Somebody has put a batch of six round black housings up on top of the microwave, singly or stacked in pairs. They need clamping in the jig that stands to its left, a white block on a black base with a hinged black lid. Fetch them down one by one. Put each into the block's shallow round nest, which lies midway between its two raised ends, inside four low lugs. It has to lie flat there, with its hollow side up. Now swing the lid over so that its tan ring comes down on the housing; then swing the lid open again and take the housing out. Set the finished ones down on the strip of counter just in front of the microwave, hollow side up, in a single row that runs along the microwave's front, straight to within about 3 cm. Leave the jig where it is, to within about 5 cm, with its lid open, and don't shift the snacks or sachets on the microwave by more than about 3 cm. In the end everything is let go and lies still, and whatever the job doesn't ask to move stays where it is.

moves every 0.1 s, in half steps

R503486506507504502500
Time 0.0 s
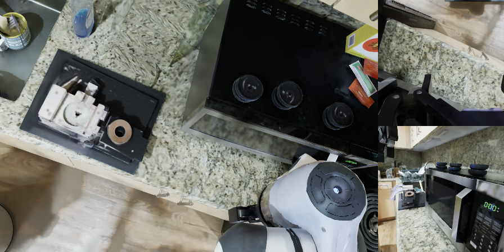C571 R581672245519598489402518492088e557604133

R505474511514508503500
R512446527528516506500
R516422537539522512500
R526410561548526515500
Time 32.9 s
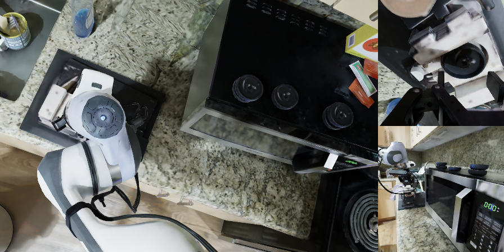C571 R481723310481594528418501442058e541623191

R493494507
R494496506
R497500506
R498502504
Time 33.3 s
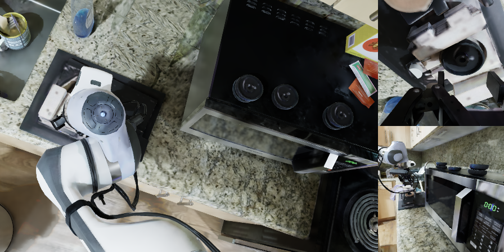C571 R480722311480594527419500441058e541623192

hold
hold
hold
hold
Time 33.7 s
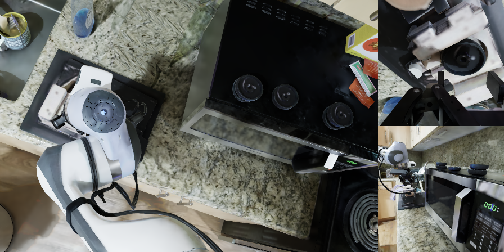C571 R480722311480594527419500441058e541624193

hold
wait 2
R499508501501500499516
R498518504501500499516
R498526504501500499513
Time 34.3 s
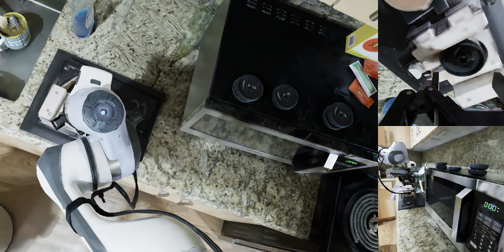C571 R480723311480594527419499441072e541624193

R497532506
R497532506
R497528508
R498524507
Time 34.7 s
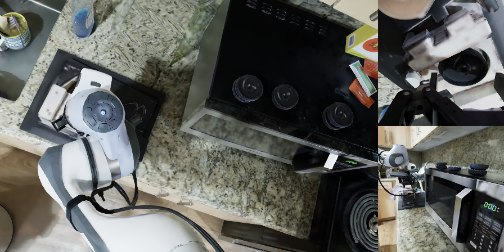C571 R480727311480595525419499441074e541625194

R500520506
R498518504
R500516503
R500512503
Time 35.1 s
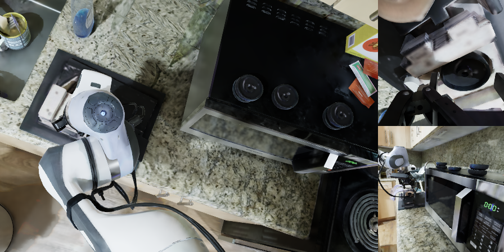C571 R480730311480595525419498441074e541626195

R501510501
R501506501
R501504501
R501504501
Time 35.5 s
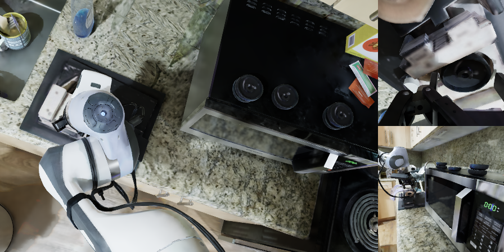C571 R480730311479594525419498441074e541626195

R501504501
R503504500
R504504499
R506500500
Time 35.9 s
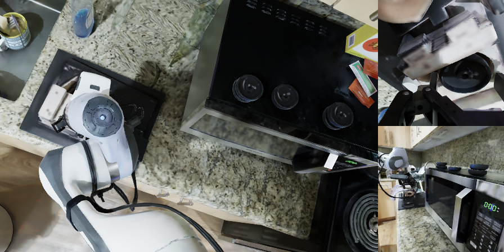C571 R479731311479594527420500440074e540626195

R506498500
R504496499
R503496500
R503496497
R501496499
R500496497
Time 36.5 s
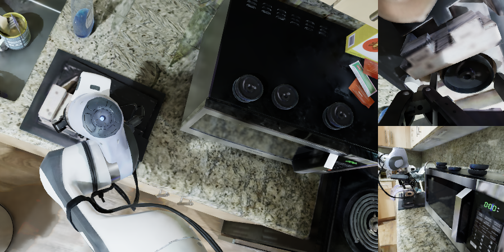C571 R480731311480594528420501440074e540626195

R500498497
hold
hold
hold
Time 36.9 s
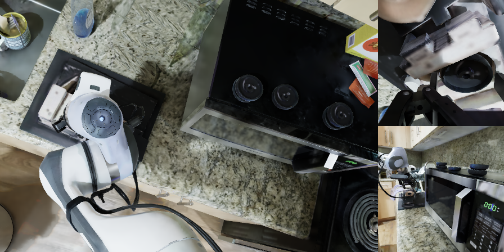C571 R480731311480594528420501441074e540626195

hold
hold
R501500499500500500460
R501500499500500500460
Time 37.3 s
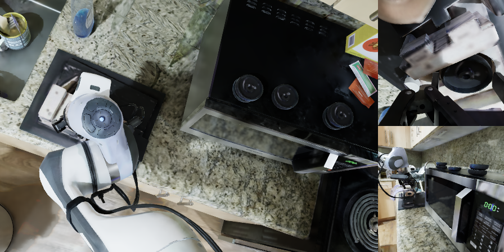C571 R480730311480594528419501441066e540626195

R501500499500500500460
R501504499499500501460
R500502500499500501460
R500502500499500501460
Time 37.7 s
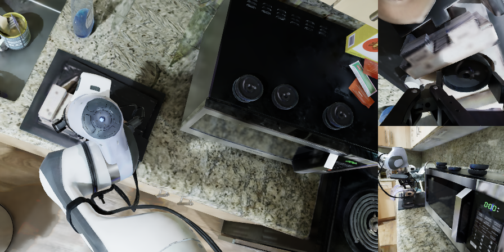C571 R480730311480594528419501441061e540626195

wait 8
R500486500
R500468500
R499446501
R494424503
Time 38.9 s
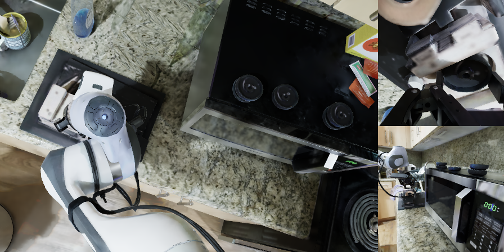C571 R481728311481594527419500442061e541625194

R499406496501502501490
R505396487504504502490
R545418460506516503490
R582442433507526504490
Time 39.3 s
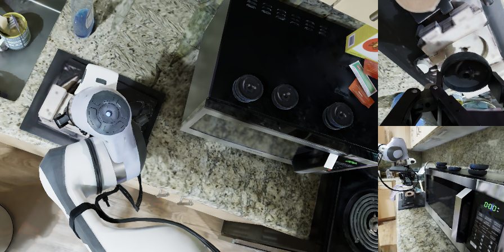C571 R484716310481594529417500445061e543620188

R621470404510536504490
R644482390514542506490
R653488385515544505490
R654486386515544505490
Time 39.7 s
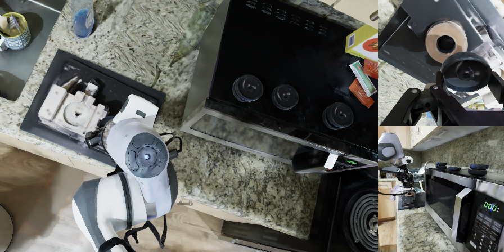C571 R505716297486593535407500463061e548611173

R654486397515542505490
R650488411514540503490
R649492427513538502490
R648494441513536502490
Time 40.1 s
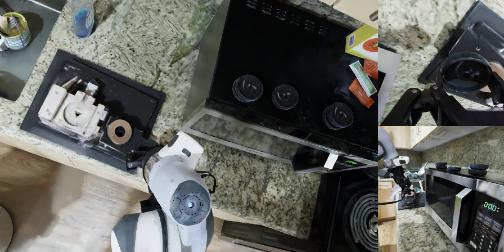C571 R530717285493591540401500483061e553605159

R647496451511534500490
R648496458510532499490
R647496462510532499490
R644494465511530497490
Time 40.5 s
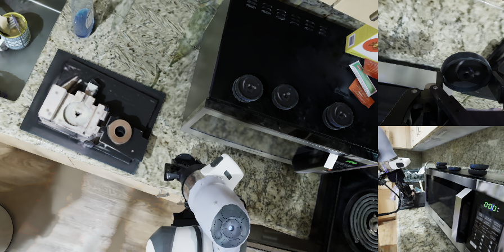C571 R554720277501591542400500502061e556604152

R642496466511530497490
R642496466511530497490
R644496468511532497490
R645496469510532496490
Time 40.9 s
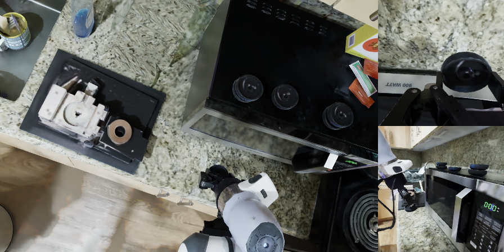C571 R578723270509590542402501519061e558604149

R645496472510530496490
R643496473510530496490
R645498475510530496490
R648500478509530497490
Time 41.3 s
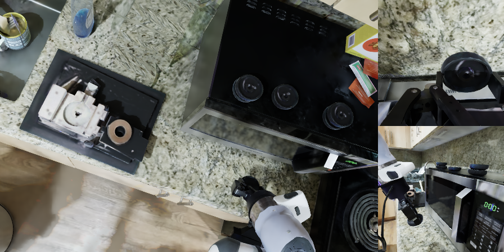C571 R601724263517589541407501536061e560604148

R649504479509530497490
R653508484507530496490
R654508488509528495490
R657508494507528493490
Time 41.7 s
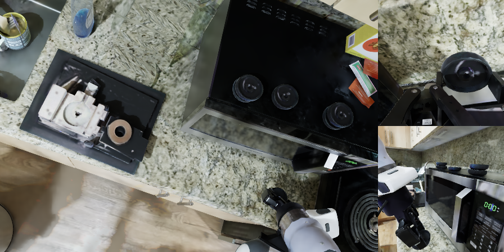C571 R623726256524589539415500552061e564604151

R646514499504524496490
R637520504502520496490
R613530517500512497490
R594538523496506498490
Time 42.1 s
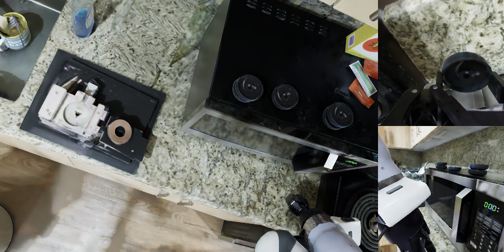C571 R641731251527590536422499563061e569606158

R573544530494502500490
R559546532493498501490
R543542533493496501490
R532538533493494501490
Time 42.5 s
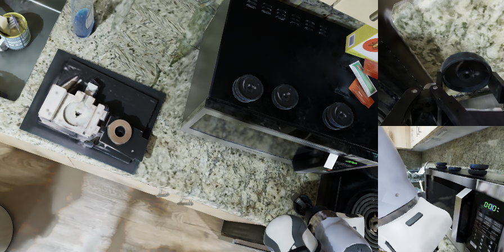C571 R648738252526592531423500564061e573609167

R523530530494494503490
R516524529496494501490
R515518527496496501490
R514514526
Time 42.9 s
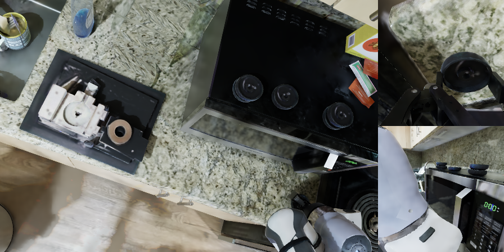C571 R649744252523593528423500564061e575612171

R512510524499496501490
R511508523
R511506523
R509504521499496499490
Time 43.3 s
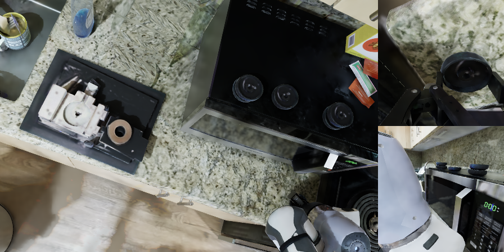C571 R649746252522594527423500564061e576613173

R509504521
R508502523
R509498524
R509496524
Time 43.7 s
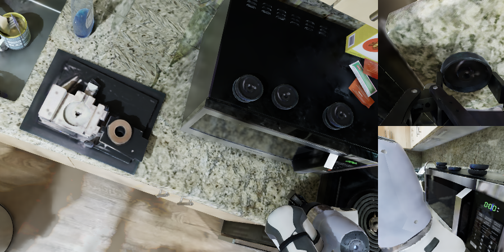C571 R649747252521594526423500564061e577613174

R509494524
R509492524
R509492524
R507494521
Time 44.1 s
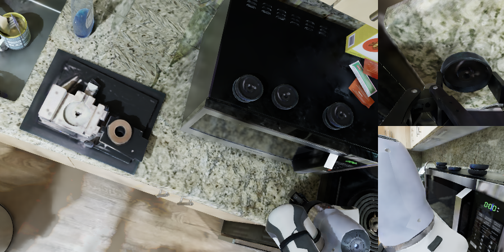C571 R650747254522594527423500564061e577613174

R504498516
R501500507
hold
hold
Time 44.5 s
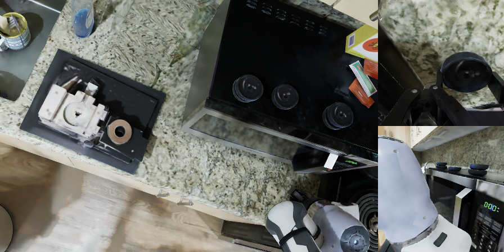C571 R650747255522594527422500563061e577614175

R502498496
R502498496
R502498496
R502498496
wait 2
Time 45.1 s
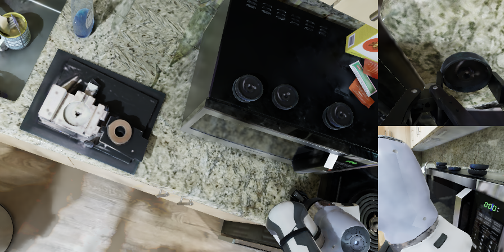C571 R650747255522594527422501563061e577614175

hold
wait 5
R499498499499500501514
R499498499499500501511
R497498500499498501511
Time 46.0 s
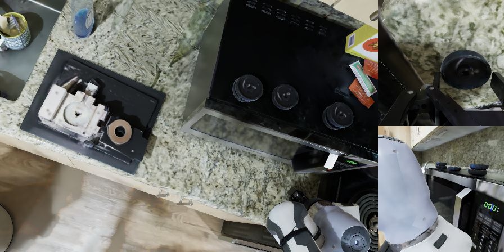C571 R650747255522594526422501563070e577614175

R499498501500498500505
hold
hold
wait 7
R500484494
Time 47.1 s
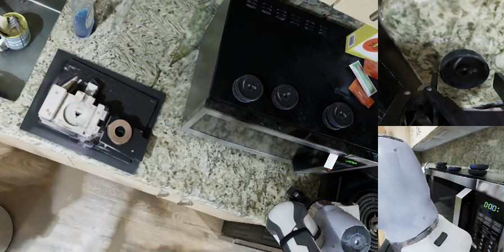C571 R650747255522594527422501562072e577613175

R500468489
R498440480
R495418472
R484390471501502501500
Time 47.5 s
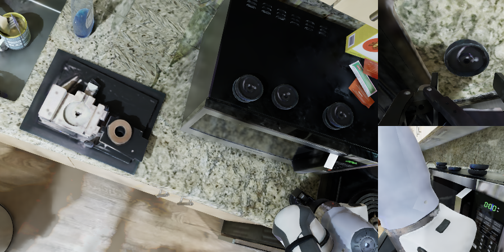C571 R651739254522594526420502560072e574611169

R469370474503500503500
R457350483504494502500
R448338492506490503500
R444332496507488502500
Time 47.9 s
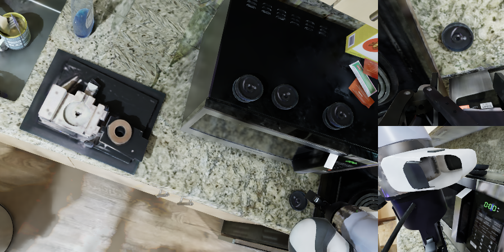C571 R647716252521594528417502556072e568605154

R445332500507486502500
R449332505506486500500
R452332510504484502500
R454334513503484500500
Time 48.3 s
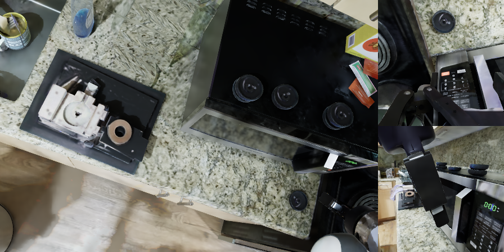C571 R640690252518593532413500549072e561603137

R456334517503482500500
R457338522504480499500
R460340527504478499500
R466364557503478500500
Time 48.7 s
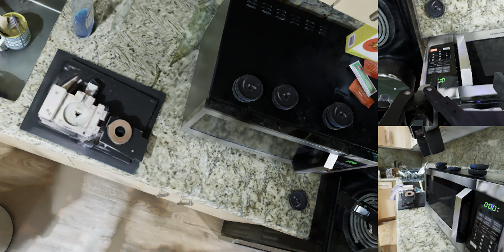C571 R634664252516592536408501540072e558604130

R473386587503480500500
R483438621501482501500
R492482648500484503500
R502520661500488503500
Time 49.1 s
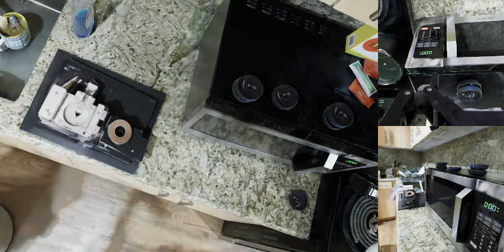C571 R631652264515591538405502532072e560604136

R509538666498490504500
R512540666501492504500
R513536664506492503500
R514530650506492503500
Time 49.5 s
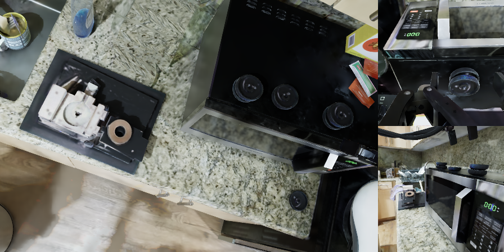C571 R632657282512592537404501528072e565605153

R510526637507492502500
R509518613506494500500
R504514593506496500500
R500508569507498502500
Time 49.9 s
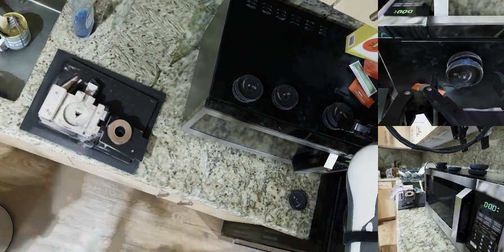C571 R634660293512592537404502526072e567607164

R495504552506498503500
R495504541506498503500
R492504535506498503500
R491506531504498504500
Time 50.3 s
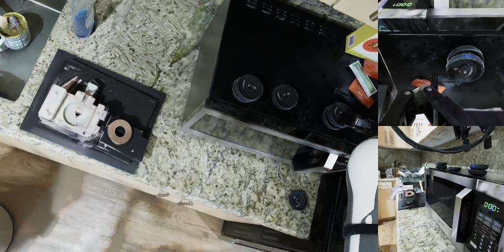C571 R634660295512592537404502526072e568608166

R491508531504498504500
R494508528
R498508521
R501504513
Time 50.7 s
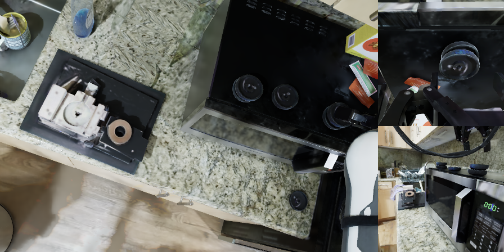C571 R633661299510592538403500525072e568609169

R503500506
R503496500
R502496496
R500498497
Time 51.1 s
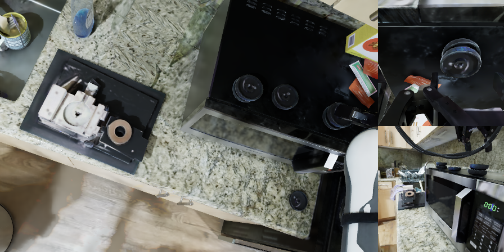C571 R634661300511591539403501526072e569609169

R499500496
R497500497
R496500496
R496500496
R499500496
R499500496
R499500496
R499500496
R499500496
R499502496
R497502497
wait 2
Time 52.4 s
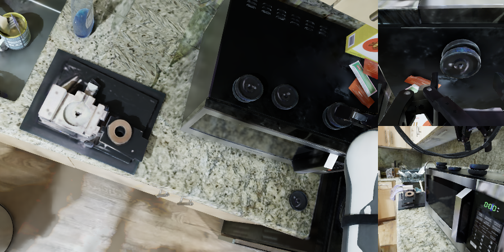C571 R633661299511591539403500526072e568609169

hold
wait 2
R503510509500500500510
R505522517500500500510
R508534523500500500507
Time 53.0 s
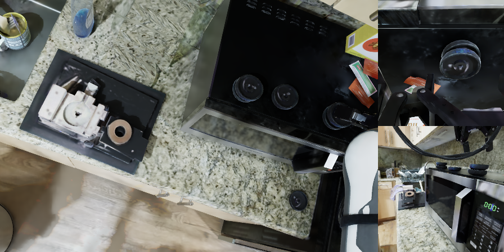C571 R633662299511591539403500526082e568609169

R512542530
R511542529
R511538526
R508530520
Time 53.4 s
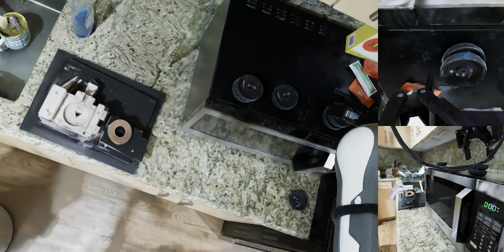C571 R634667302511591539403500526082e569610171

R507524516
R504520513
R504518510
R504514510
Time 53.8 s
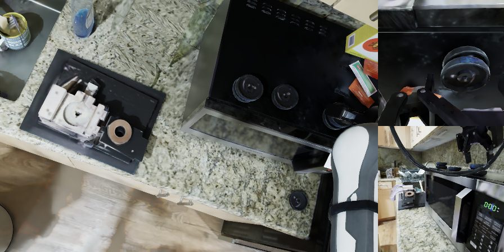C571 R634670302511591539403500526082e569611172

R503510511
R503506511
R503506511
R503506511
R503506511
R504504510
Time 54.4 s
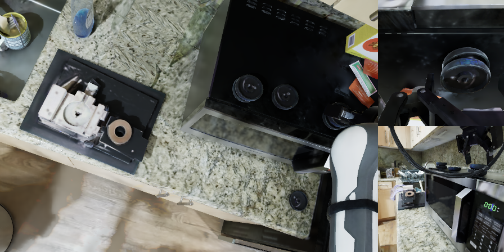C571 R634671303511591539403500526082e569611172

R503502509
R504500507
R504496504
R504496504
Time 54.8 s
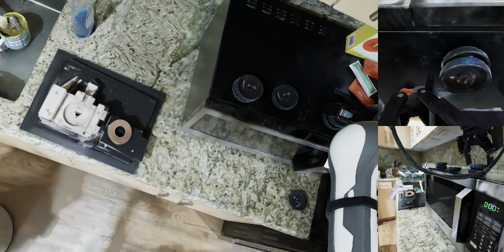C571 R634671304511591539403500525082e569611173

R504496502
hold
hold
hold
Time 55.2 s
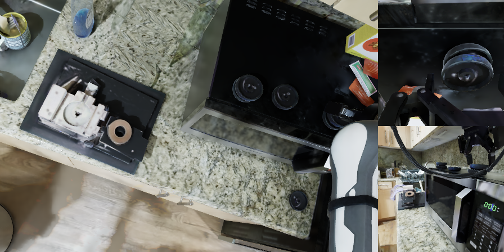C571 R635671304511591539403501526082e570611174

R497502497
R497502497
R497502497
R499500496
R499500496
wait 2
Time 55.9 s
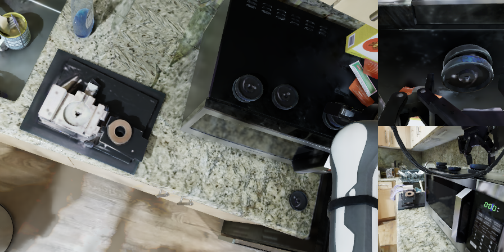C571 R635671304511591539403500526082e570611174

hold
hold
R499498499500500500460
R499500499500500500460
R499500499500500500460
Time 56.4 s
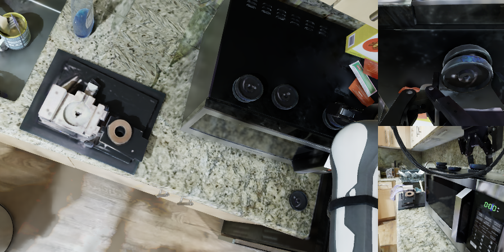C571 R635671304511591539403500525065e570611174

R499500499500500500460
R499500499500500500460
R499500499500500500460
R499500499500500500460
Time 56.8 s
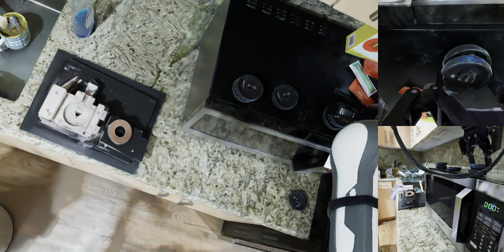C571 R635671304511591539403500525061e570611173

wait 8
R497484494
R496466490
R495440483
R493418479
R455424482501496499490
